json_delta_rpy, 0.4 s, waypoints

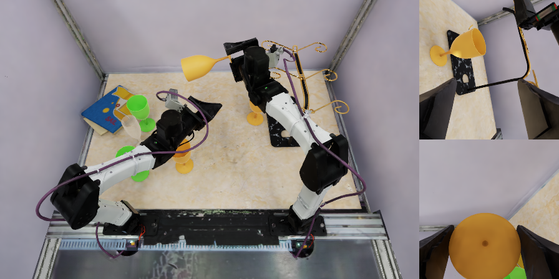R 509 -68 348, 97 15 -18, -13 -29 -95, 75. L 341 1 258, 84 -53 -9, -18 -43 89, 75. Camera -162 -15 954, 48 3 -87, 1 -100 -3

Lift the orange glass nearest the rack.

{"right": {"position": {"x": 20.1, "y": -6.8, "z": -21.6}, "rotation": {"roll": -17.7, "pitch": 1.0, "yaw": 1.5}, "grip": 0.73}, "left": {"position": {"x": 6.1, "y": -35.7, "z": -29.4}, "rotation": {"roll": 14.1, "pitch": -8.5, "yaw": 5.8}, "grip": 0.79}}
